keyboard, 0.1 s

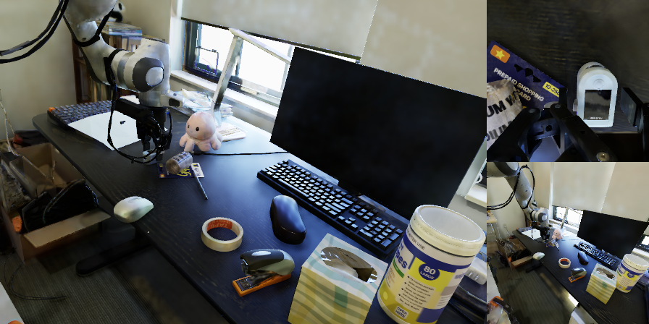R -222 458 928, 0 100 0, -80 0 60, 57. Camera 483, 6 43 90, 99 -15 0

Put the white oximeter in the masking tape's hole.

-
